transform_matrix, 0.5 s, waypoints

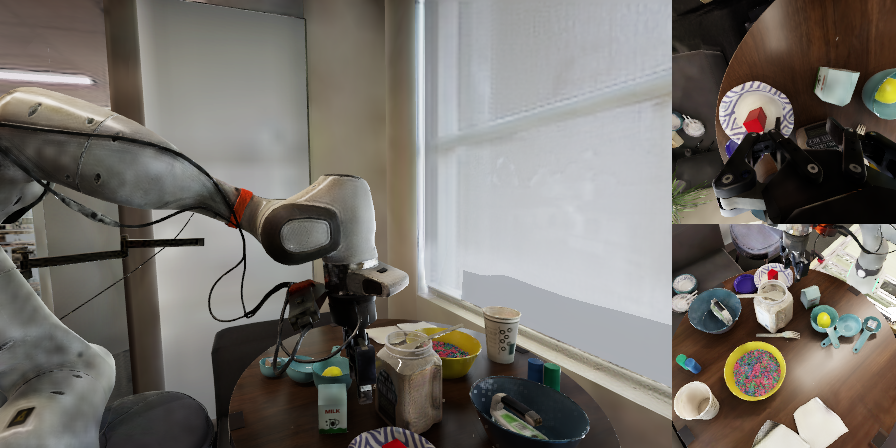R 419 -110 109, 7 -1 -100, 31 95 1, 67. Camera 158 -562 416, 44 89 -7, 90 -44 -2
matrix: -0.947 0.314 0.069 0.419 0.314 0.949 -0.008 -0.110 -0.068 0.015 -0.998 0.109; gripper: 0.067

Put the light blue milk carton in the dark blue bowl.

matrix: -0.909 0.397 0.124 0.403 0.394 0.918 -0.052 -0.035 -0.134 0.001 -0.991 0.103; gripper: 0.066
